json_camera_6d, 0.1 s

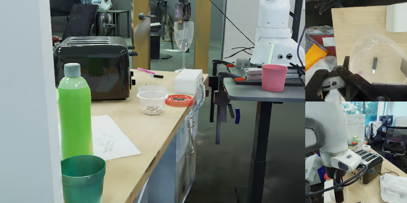R 127 -300 1446, 3 96 28, -35 27 -90, 81. Camera 344, 0 -96 -29
{"arm": {"position": [0.127, -0.300, 1.446], "rotation": [0.935, 0.074, -0.346, -0.353, 0.269, -0.896], "gripper": 0.081}}

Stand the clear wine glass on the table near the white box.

{"arm": {"position": [0.142, -0.300, 1.452], "rotation": [0.913, 0.123, -0.388, -0.407, 0.261, -0.875], "gripper": 0.041}}
